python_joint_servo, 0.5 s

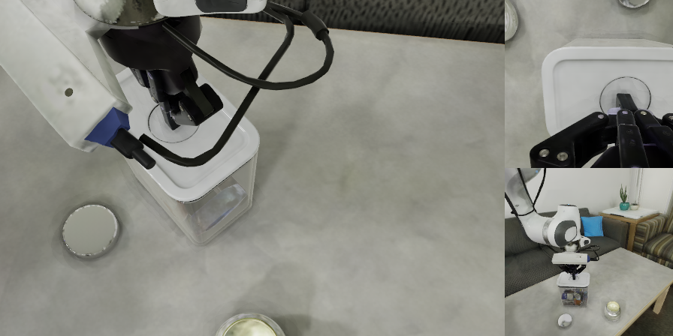R joints -4 63 9 -96 -19 159 -21, 619 63 170, 0 1 -100, -61 79 0, 1. Camera 681 -205 579, 2 45 -89, 100 -5 -1
arm.servo_j([-0.074, 1.092, 0.152, -1.674, -0.338, 2.776, -0.373])
arm.gripper.move(0.001)

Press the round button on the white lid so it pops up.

arm.servo_j([-0.072, 1.024, 0.152, -1.735, -0.338, 2.766, -0.363])
arm.gripper.move(0.042)
